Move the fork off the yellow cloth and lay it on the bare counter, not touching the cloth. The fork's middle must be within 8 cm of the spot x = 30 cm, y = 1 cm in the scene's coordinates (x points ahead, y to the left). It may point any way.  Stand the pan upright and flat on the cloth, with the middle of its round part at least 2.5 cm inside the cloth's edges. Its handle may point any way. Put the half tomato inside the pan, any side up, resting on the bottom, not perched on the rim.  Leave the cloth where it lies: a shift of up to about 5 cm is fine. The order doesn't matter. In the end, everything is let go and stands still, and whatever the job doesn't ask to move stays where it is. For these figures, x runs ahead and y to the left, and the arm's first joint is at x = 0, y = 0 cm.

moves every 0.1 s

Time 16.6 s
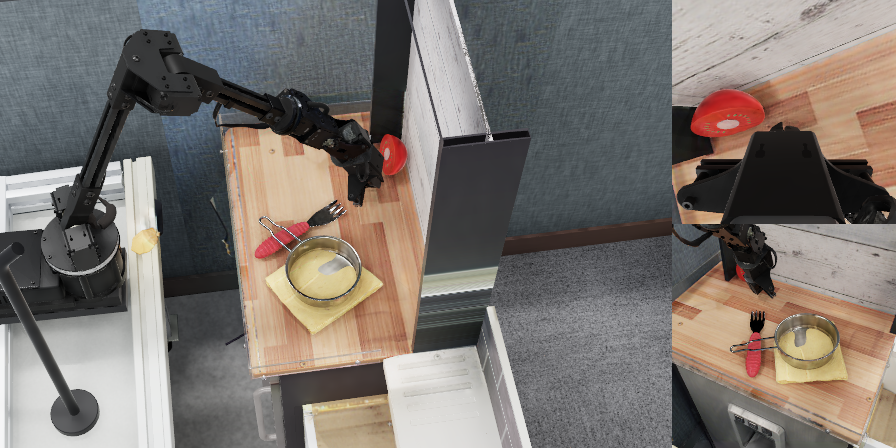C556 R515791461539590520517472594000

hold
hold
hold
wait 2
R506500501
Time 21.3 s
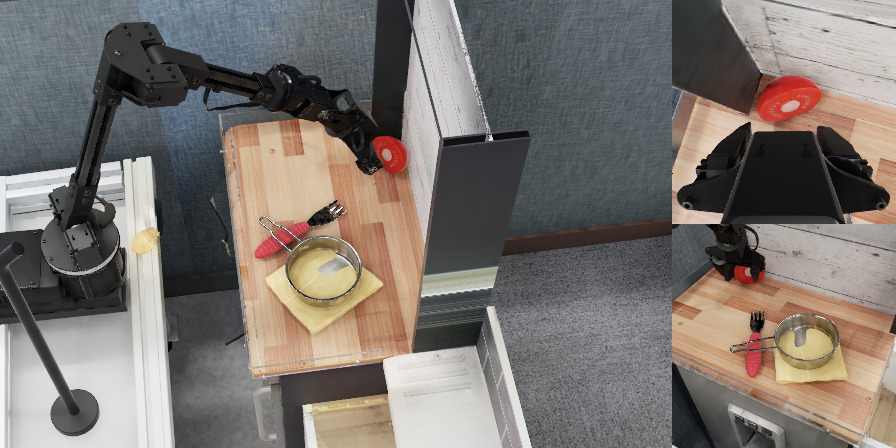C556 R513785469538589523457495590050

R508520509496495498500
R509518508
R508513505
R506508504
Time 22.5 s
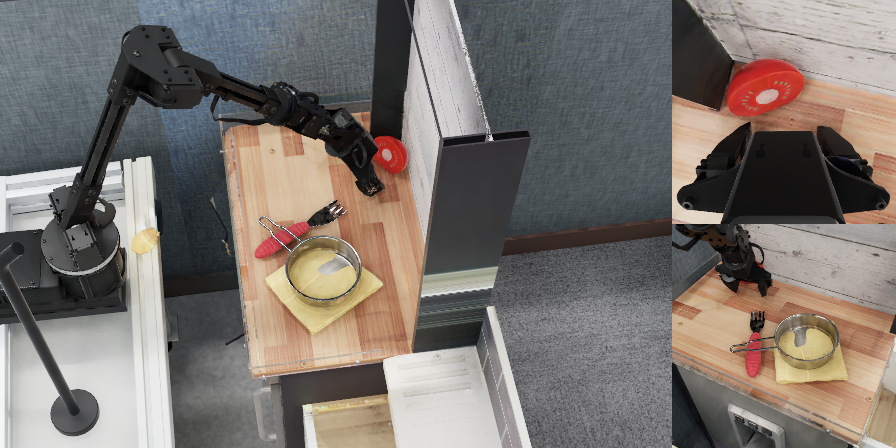C556 R514792465541590517465498594050

R498498495501504500500
R498495505
R498494514
R498493520500498499500
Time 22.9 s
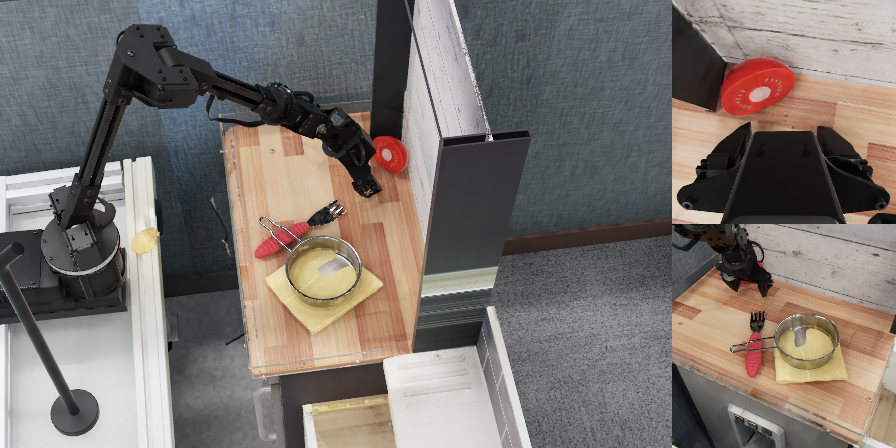C556 R513791465542589516469497595050

R499495516
R501497508
R502498502
R503499501
R503499500
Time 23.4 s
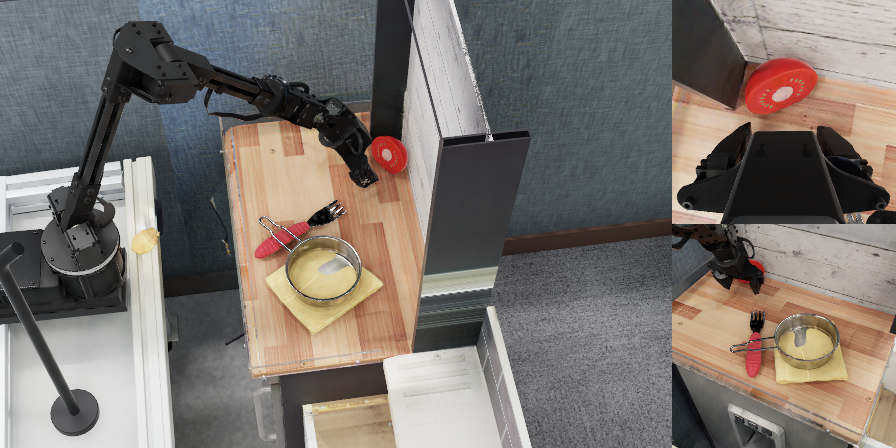C556 R512790468542589517467498594050

R502499500
R502499500
hold
hold
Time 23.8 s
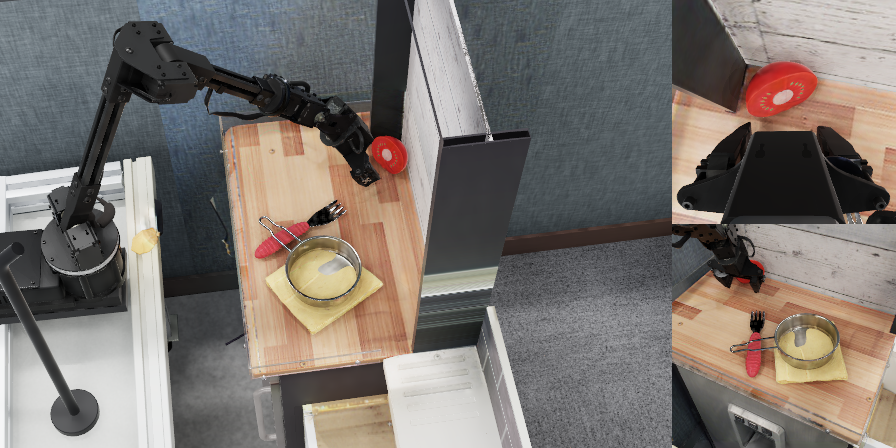C556 R513790468542589517467498594050

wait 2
R503498501500492500500
R505497501500484500500
R512502502501491500500
R517508502
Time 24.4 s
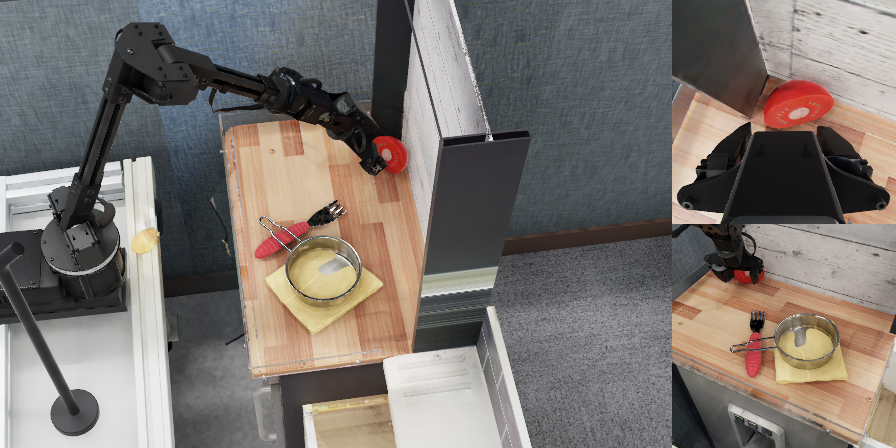C556 R515788471541588524452498588050

R513509501
R506511499
R503506499
R502503498
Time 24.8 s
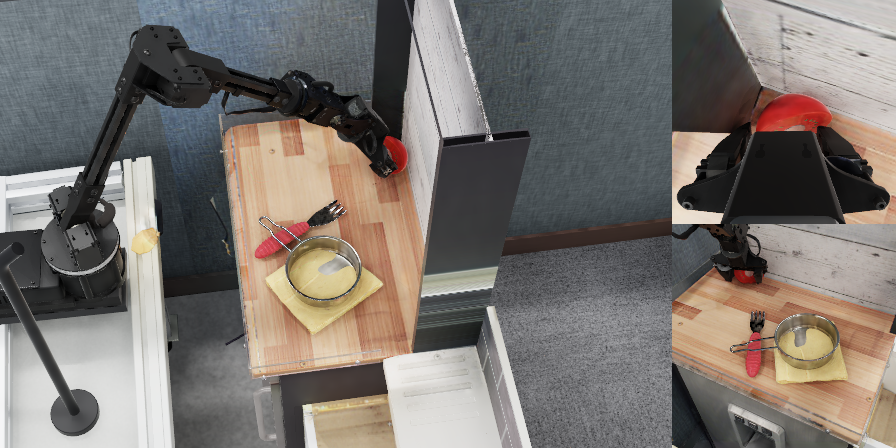C556 R518790472540588524453498588050

R501502493
R501502487499502501500
R499503484499505501500
R498502481500507501500
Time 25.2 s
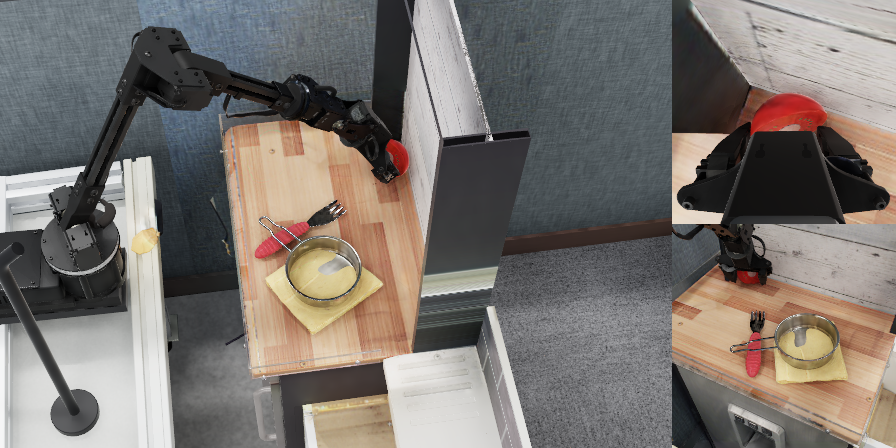C556 R518791469540589522456497590050

R495502481500508500500
R494501481500509500500
R495499483500507499500
R496499486500506499500
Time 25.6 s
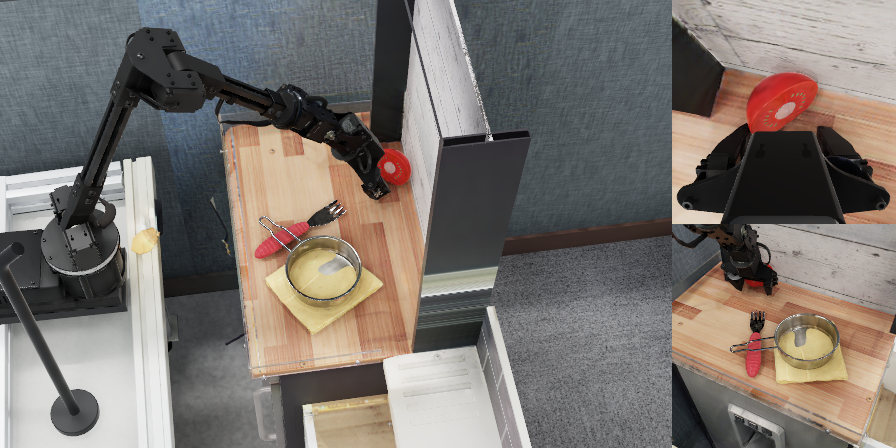C556 R516792464541590518464497593050

R496499492500506499500
R495499498500505499500
R493495511500504499500
R491490522501504499500
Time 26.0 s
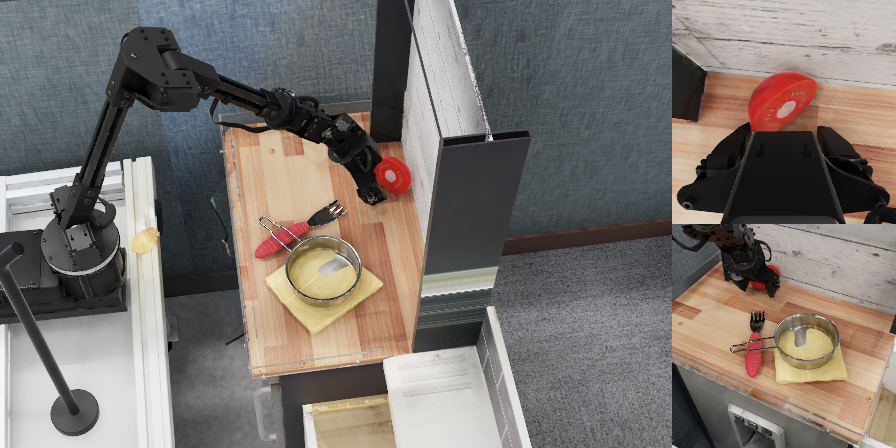C556 R515791462543589513476497597050

R492493518
R494497510
R498499502
hold
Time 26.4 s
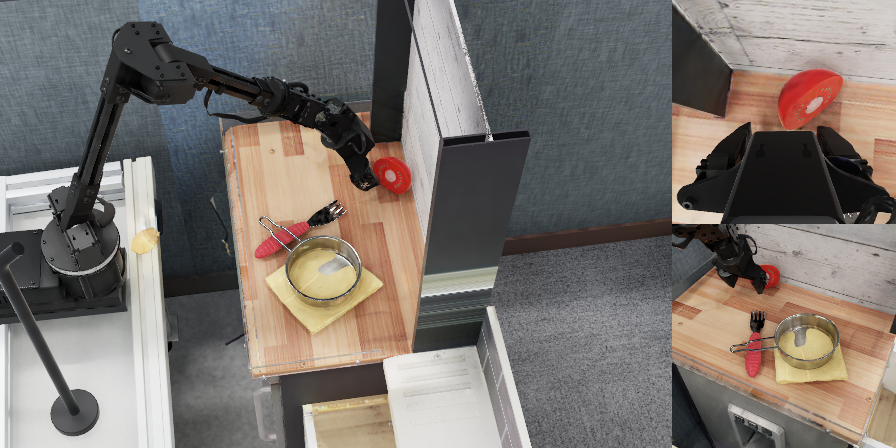C556 R513789466544589514475497597050

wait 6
R509501496497508502500
R518502493493516503500
R523503495492519501500
R520509497492519501500
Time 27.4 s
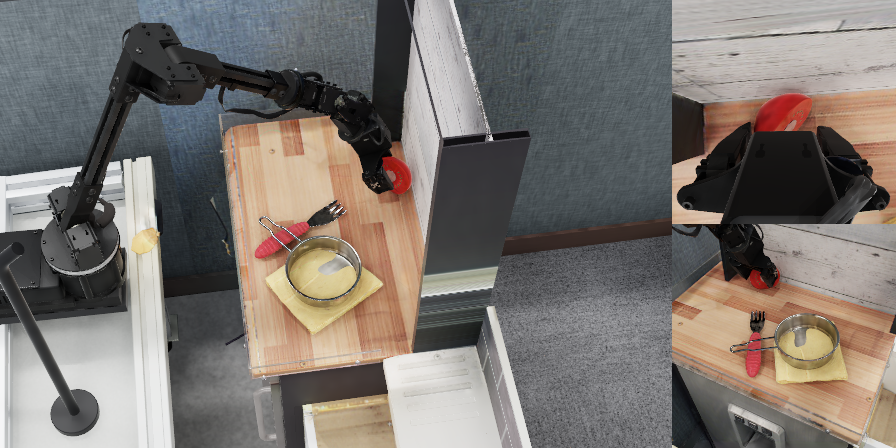C556 R520788463543590496499505600050

R515510501495513501500
R512509502497507501500
R506507502498503500500
R502505501
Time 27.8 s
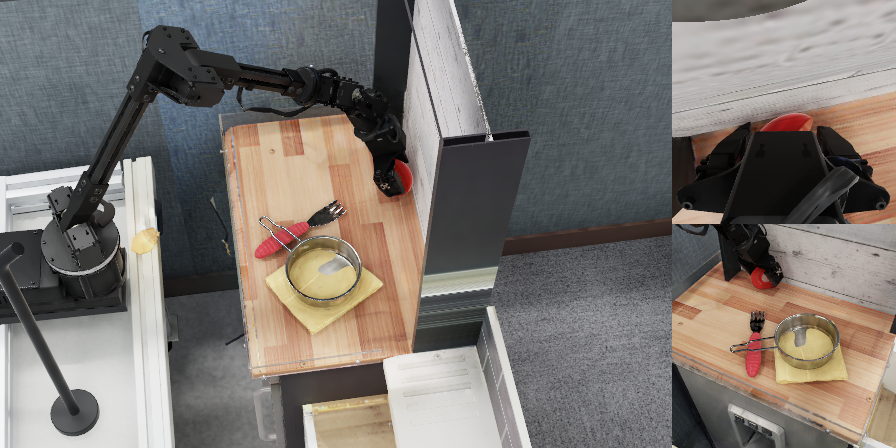C556 R524790462542590488509509599050

R499504499499505501494
R499502498498510501494
R499503497497511501489
R499503498498510501492
